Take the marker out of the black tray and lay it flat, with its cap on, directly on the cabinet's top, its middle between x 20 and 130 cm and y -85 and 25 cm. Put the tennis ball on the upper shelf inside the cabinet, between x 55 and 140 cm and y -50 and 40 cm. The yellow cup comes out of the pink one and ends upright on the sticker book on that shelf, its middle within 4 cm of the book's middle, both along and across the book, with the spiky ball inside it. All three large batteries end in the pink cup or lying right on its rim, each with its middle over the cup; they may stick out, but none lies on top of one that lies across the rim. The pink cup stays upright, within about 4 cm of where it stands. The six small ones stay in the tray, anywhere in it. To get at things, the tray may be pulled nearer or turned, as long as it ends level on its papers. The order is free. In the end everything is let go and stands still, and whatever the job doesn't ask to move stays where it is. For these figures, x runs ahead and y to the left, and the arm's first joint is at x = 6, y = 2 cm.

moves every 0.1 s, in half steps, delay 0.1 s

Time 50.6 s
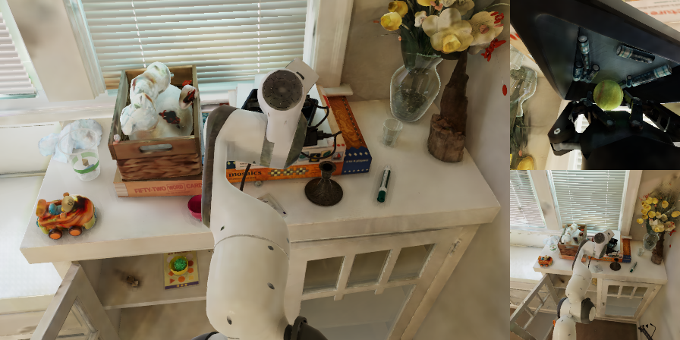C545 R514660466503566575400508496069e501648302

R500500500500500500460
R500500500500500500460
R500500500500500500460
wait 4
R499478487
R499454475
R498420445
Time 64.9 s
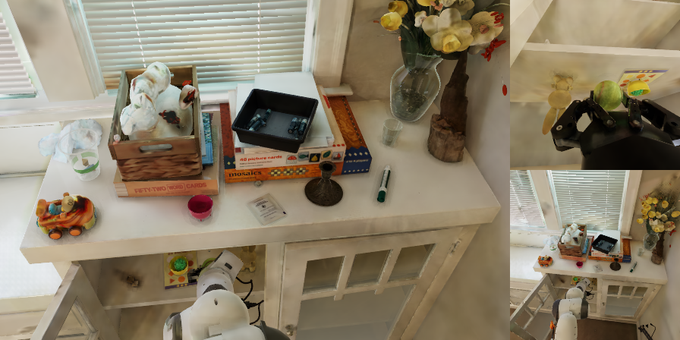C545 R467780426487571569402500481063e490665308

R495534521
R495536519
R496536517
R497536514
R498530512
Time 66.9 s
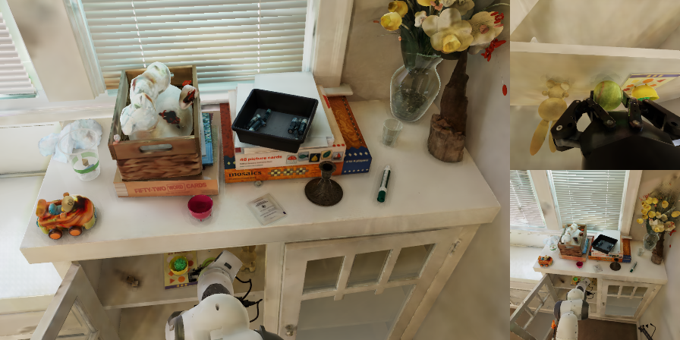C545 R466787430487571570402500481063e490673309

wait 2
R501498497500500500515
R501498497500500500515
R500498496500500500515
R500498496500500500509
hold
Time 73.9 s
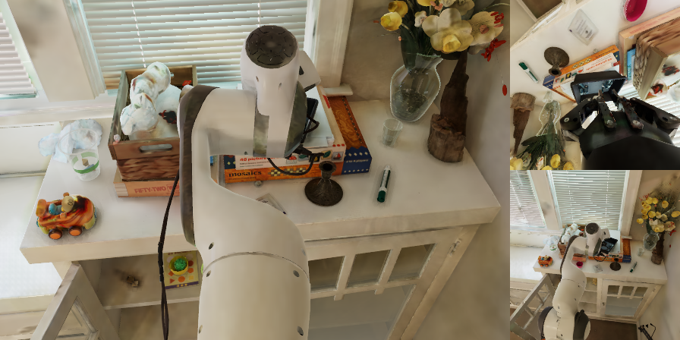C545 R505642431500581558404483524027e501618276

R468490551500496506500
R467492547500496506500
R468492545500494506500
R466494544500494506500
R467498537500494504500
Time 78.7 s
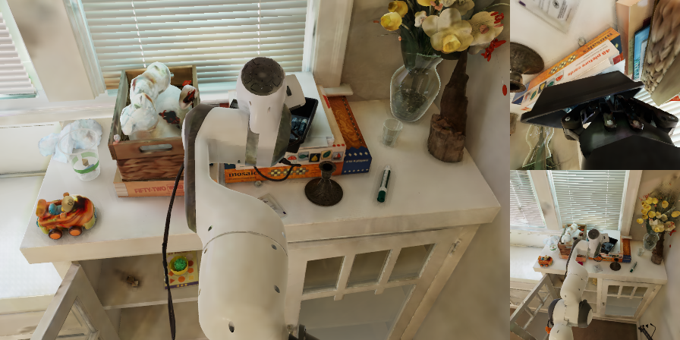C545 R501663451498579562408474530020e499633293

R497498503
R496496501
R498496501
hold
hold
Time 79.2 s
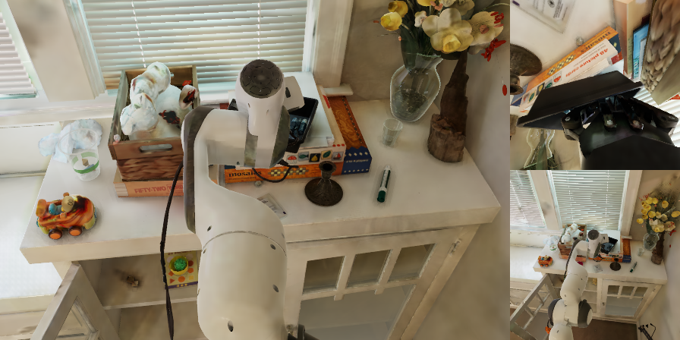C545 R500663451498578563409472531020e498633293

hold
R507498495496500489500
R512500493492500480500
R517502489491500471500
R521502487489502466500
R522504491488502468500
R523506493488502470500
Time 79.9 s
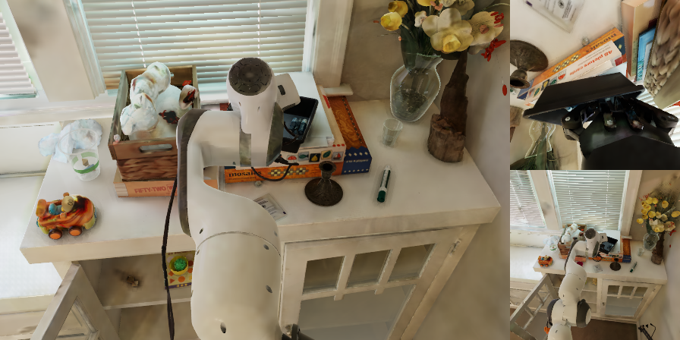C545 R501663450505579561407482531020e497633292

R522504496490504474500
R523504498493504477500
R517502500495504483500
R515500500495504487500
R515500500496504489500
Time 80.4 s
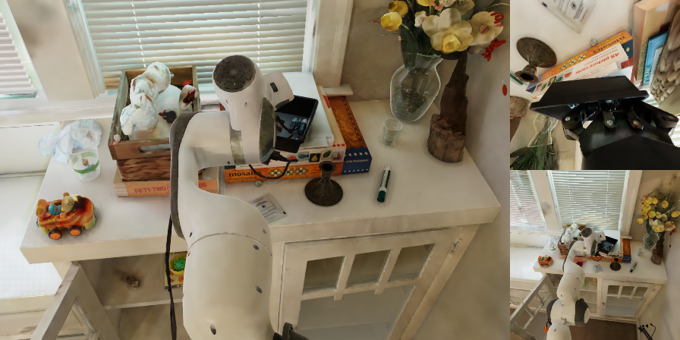C545 R502664449512581558405492531020e495635293

R515500500496504491500
R512500502497502493500
R505500502
hold
hold
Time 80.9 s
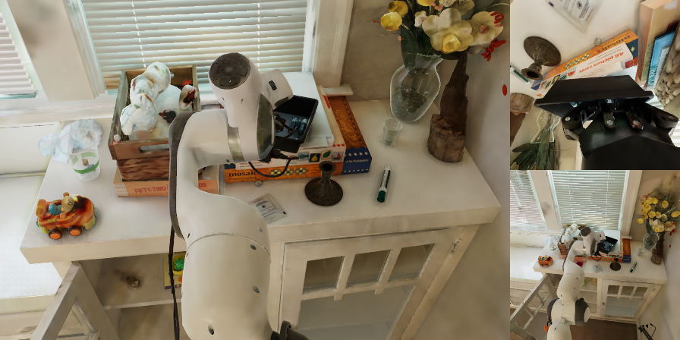C545 R504664449517581556406497533020e495636294

hold
hold
hold
hold
R501500497500500500479
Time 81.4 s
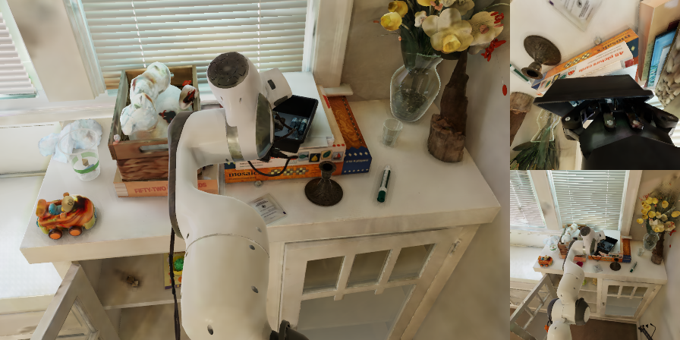C545 R504664449517581556406497533020e495637295

R501500497500500500479
R501500497500500500483
R501500497501500502486
R501500497501500502486
R499500498500500500486
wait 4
R497480493
R496458489
R491428478
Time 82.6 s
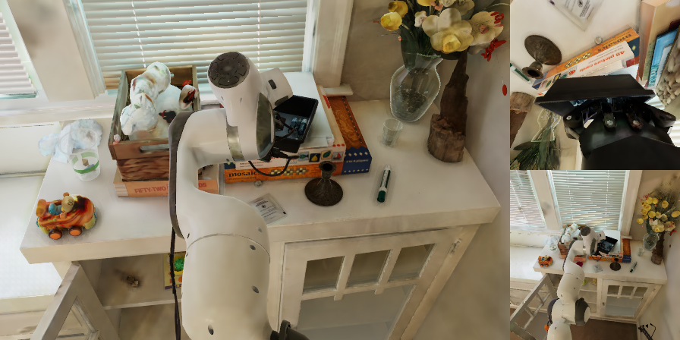C545 R504663449517581556406497533014e495637295

R488404468
R489422472
R491448482
R494480491
R496498500
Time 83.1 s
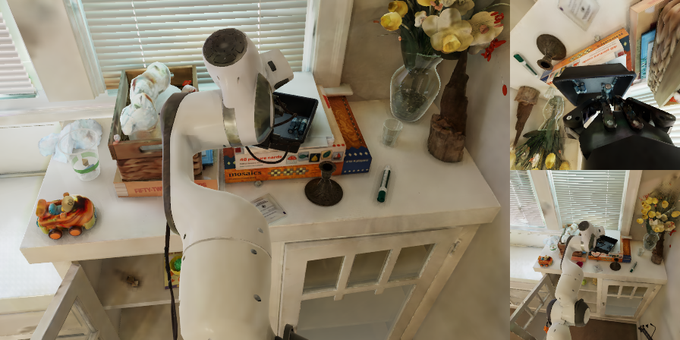C545 R503650445517581557406496533014e496634293

R496504501
R496504501
R496502501
R495500504
R497500503
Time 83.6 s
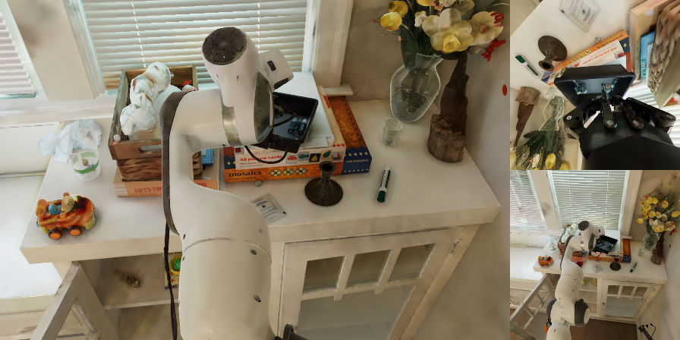C545 R503651444517581556406497533013e496634293

R498498505
hold
hold
R504500500
R504500500
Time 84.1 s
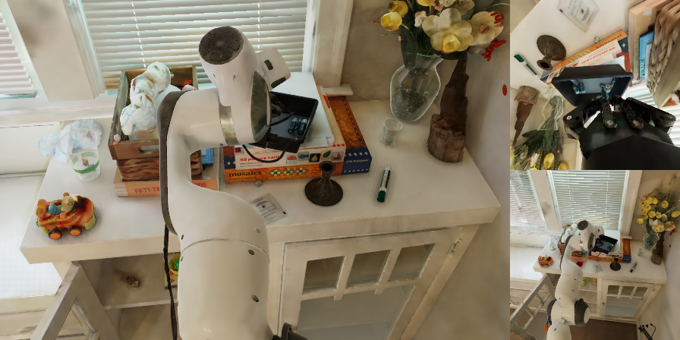C545 R502651445517581556406497533013e495635294

R504500500
hold
hold
hold
hold
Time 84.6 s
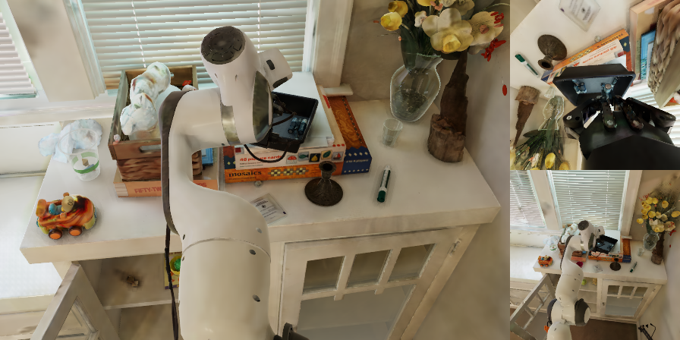C545 R503651445518581556406497533013e495635293

R492478464498504505490
R487456428497510510490
R475466404492522518490
R464484385487532527490
R459512381481538533490
R461530384480542536490
R465542389482544535490
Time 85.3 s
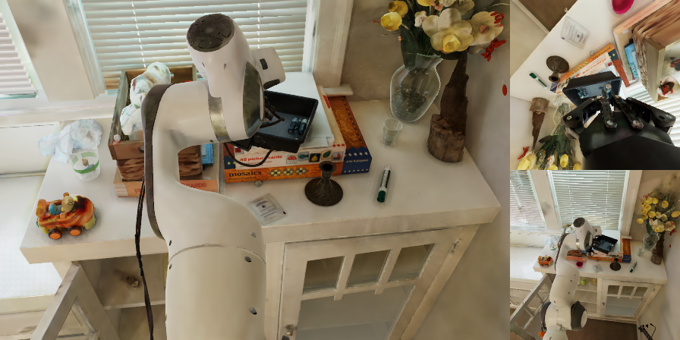C545 R497645433515585550412488546013e494626285

R465544395482546535490
R461548401482546537490
R459550407482546537490
R456554414482546537490
R452558422481546540490
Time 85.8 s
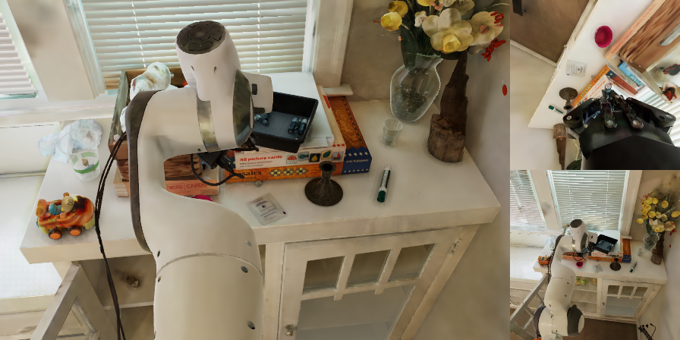C545 R490652420510592539430479568013e493620278

R447564431482546541490
R444566440482546541490
R442570450482546541490
R440572457482546541490
R442570463483544539490
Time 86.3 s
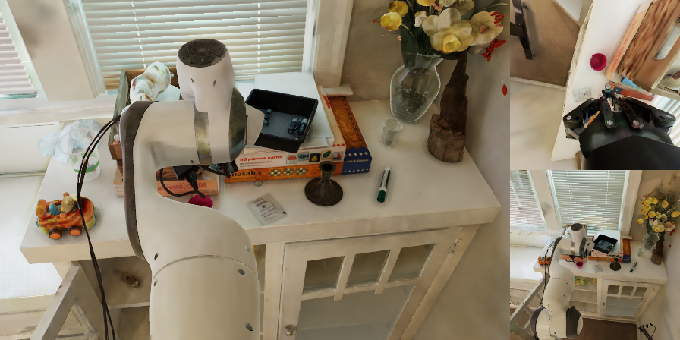C545 R480663413499596528456474586013e492618275

R447564469486540536490
R453554478488536530490
R464536484492526524490
R468530491495522521490
R472526494497520520490
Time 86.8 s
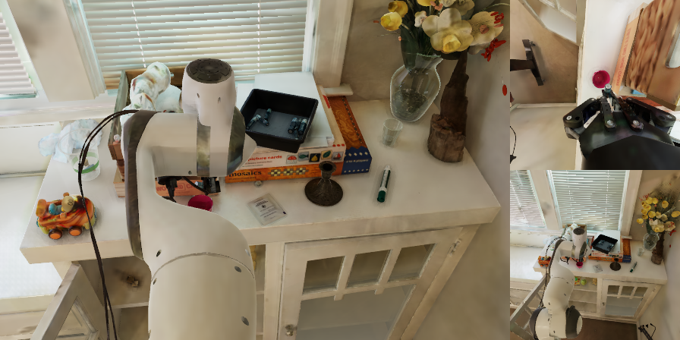C545 R473673409490597521477477594013e492619275

R472526494497520519490
R474526495497518519490
R474524495498518516490
R477524496498518516490
R477522496498518516490
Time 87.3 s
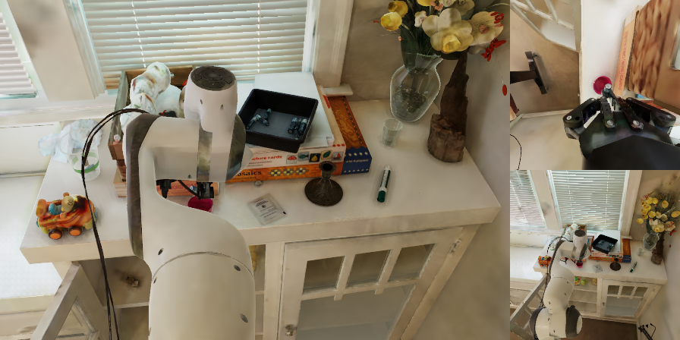C545 R470676408485597520485478596013e492619275

R477520496498516516490
R481516497499512513490
R486512497500510511490
R488508498501510508490
R490506497501508508490
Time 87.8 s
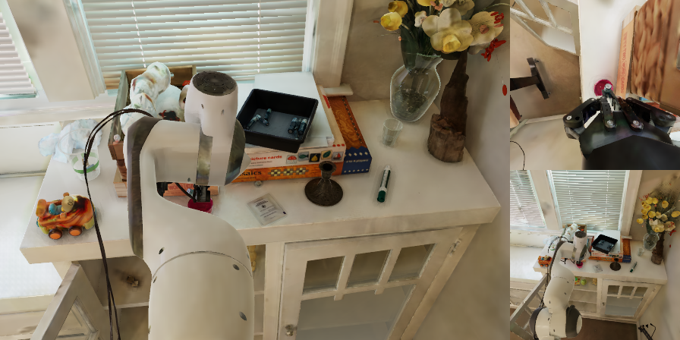C545 R469678408483597519489479597013e491619275

R490506497501508508490
R490506497501508508490
R491504495500506506490
R493502494500504504490
R497496493
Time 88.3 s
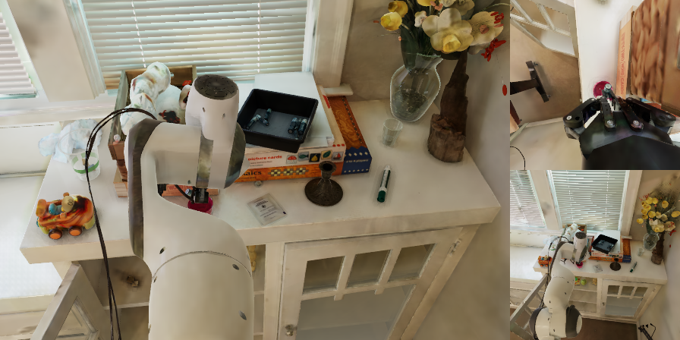C545 R468680409481596520493479597013e491619275

R500494494
R502492495
R503494497
R503498497
hold
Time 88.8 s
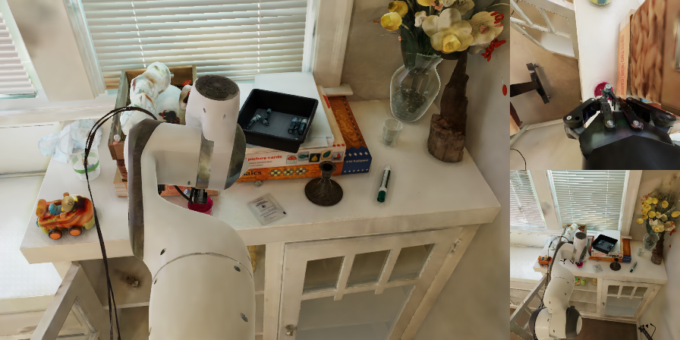C545 R467679408480596520494478597013e492618274

hold
hold
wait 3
R503514507
R504526511
R506534515
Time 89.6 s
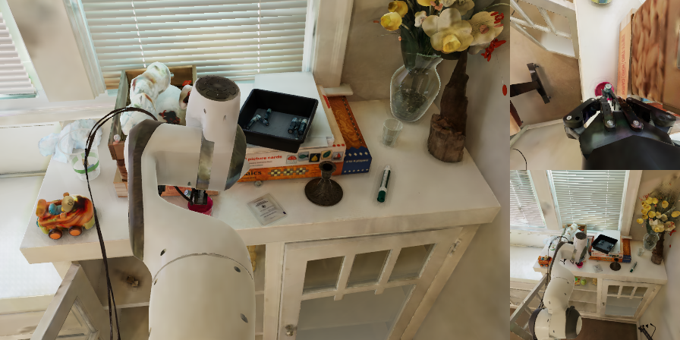C545 R467679407480596520494479598013e492618274

R504532516
R504530516
R504526516
R503526514
R503520514
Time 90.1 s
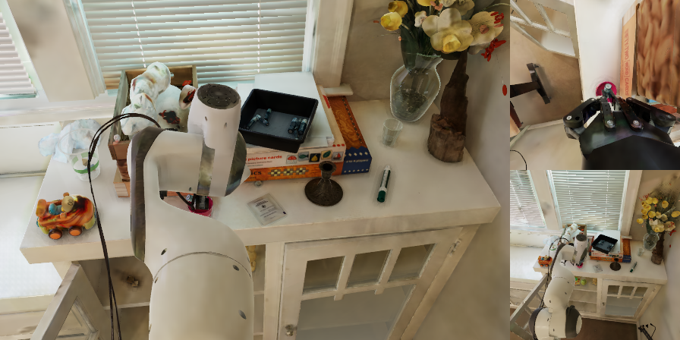C545 R468684408480596519495480598013e491619275

R503520512
R503520512
R503520512
R503518512
R503514512503496501514
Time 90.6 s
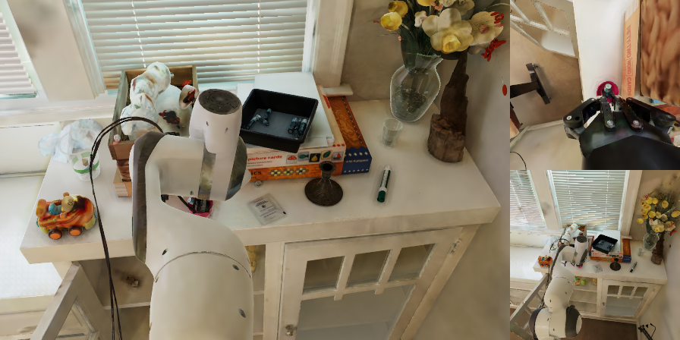C545 R468687408480596519496480598013e491619275

R503510512503496501506
R500508511503496501506
R502506510
R502506510
R501506508
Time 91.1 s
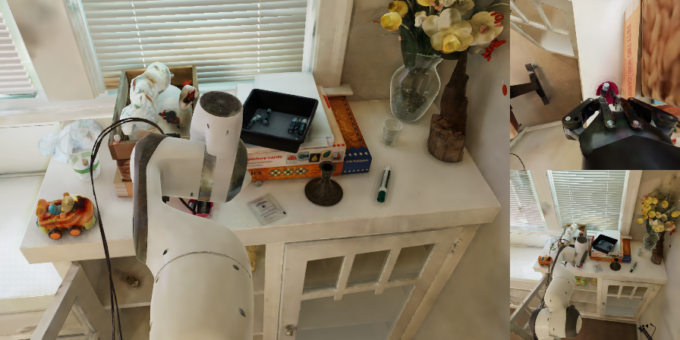C545 R468687408480596520496479598019e491619275

R501506508
R500504506
R500502504
hold
R496496501
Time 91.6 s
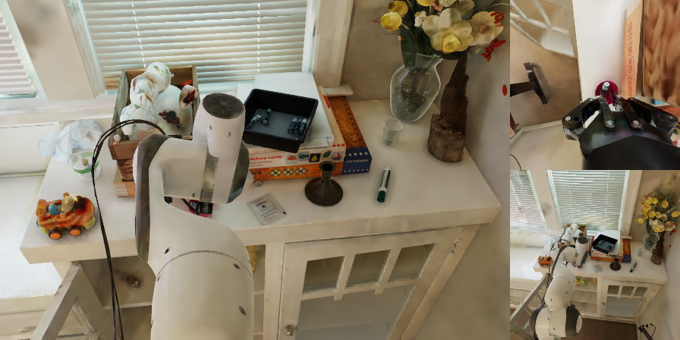C545 R469689409480596520494478597019e491619276

R496496501
R496496501
hold
hold
hold
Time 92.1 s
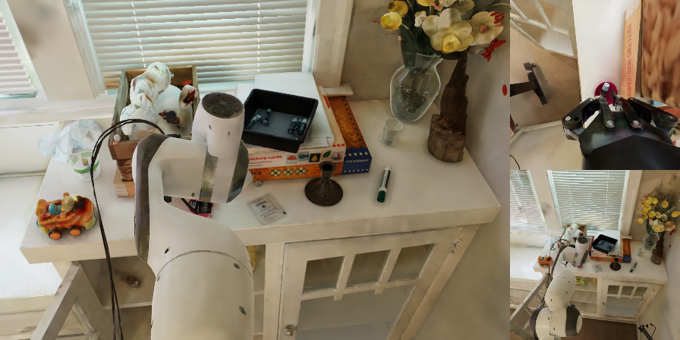C545 R468688409479596520494478597019e491619276

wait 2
R502474495500496496500
R505446490503492490500
R518418485504482483500
R532402479506474476500
R550404474507466469508
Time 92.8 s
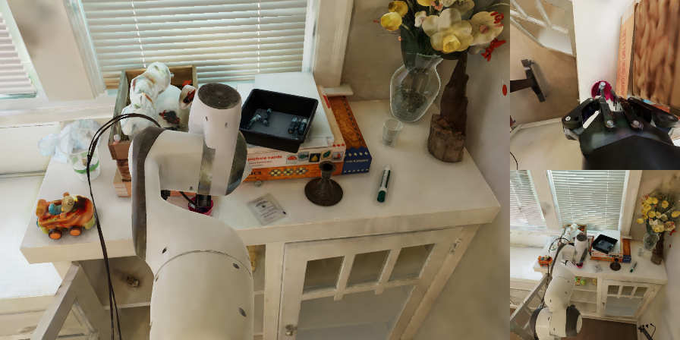C545 R469682410482596522489476596019e491619275

R565410474510462466508
R575420477509462464505
R581428477509460462500
R583432480509460462500
R582432485509460462500
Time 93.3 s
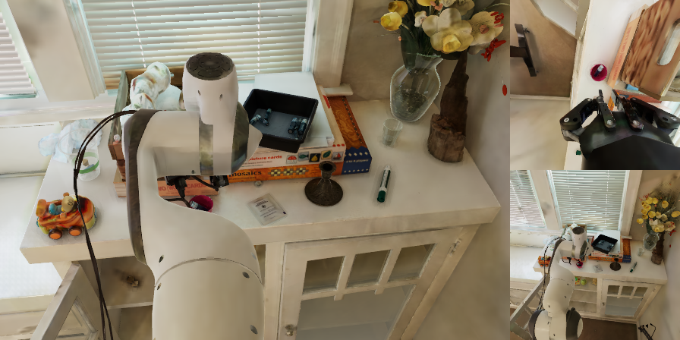C545 R478666410494596527463472589027e493616272

R581436492509460462500
R581438498509460462500
R579442510509460462500
R577446521511460461500
R575450537512460461500
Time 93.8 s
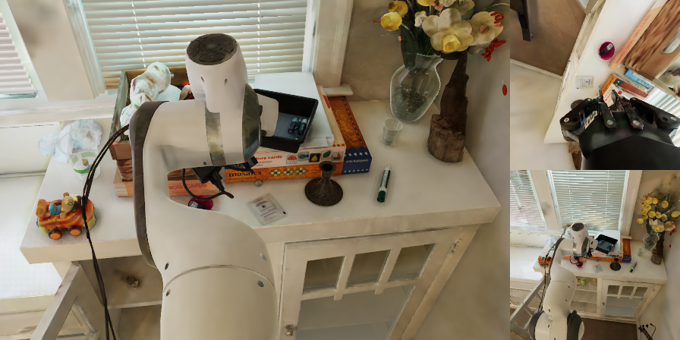C545 R491654411506594535438477575026e496615270

R574454552512460461500
R571462567512460461500
R570468580512462461500
R555480569511472468500
R549482571511474468500
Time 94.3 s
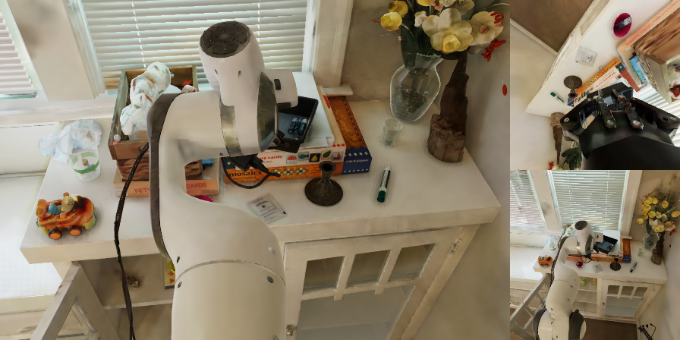C545 R503647420514589544418485556026e497617274

R544480569509474468500
R543478565510474470500
R532480550508482476500
R528482543507484480500
R522482539506484483500
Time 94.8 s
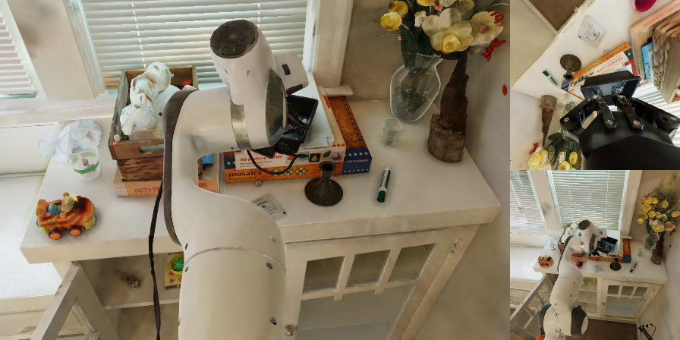C545 R510645430519584551410494543026e497622280

R520482535506484483500
R519484533505486485500
R515486528506488487500
R513488527504490488500
R510488526505490490500
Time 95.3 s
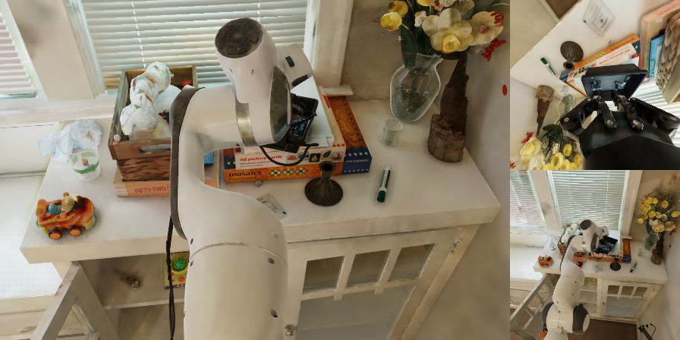C545 R513644435522581554407500537026e498625284

R510488524505490490500
R507490523503490492500
R505490517503492492500
R501492513502494495500
R499492509503494497500
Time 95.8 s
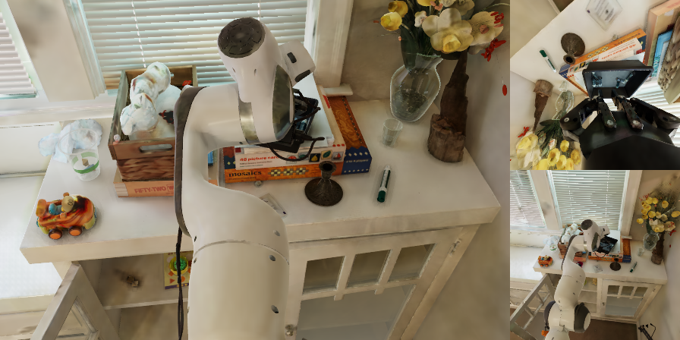C545 R515643438523580556406503534026e498627286

R497492508503494497500
R498494507501494497500
R498494505
R498496505
R499498503
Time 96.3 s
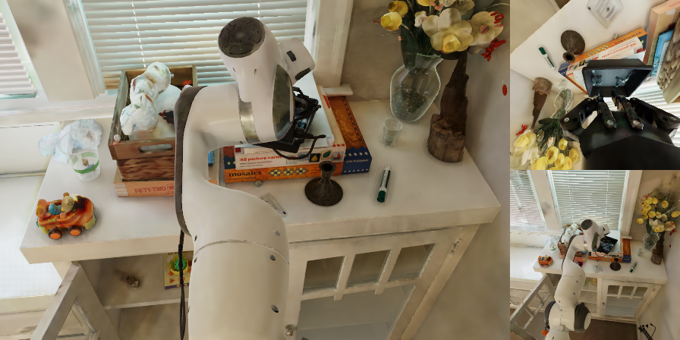C545 R515642439523579556405504532026e498627287

hold
hold
hold
hold
R513518521502500495494
R525536542503498492494
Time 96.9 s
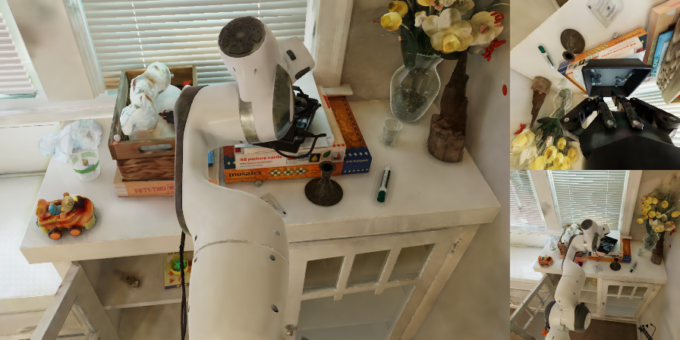C545 R515642439522579557405504531026e498628288

R535552557502496488500
R538562563502496488500
R532558558503496490500
R524548551503496492500
R511528534502498495500
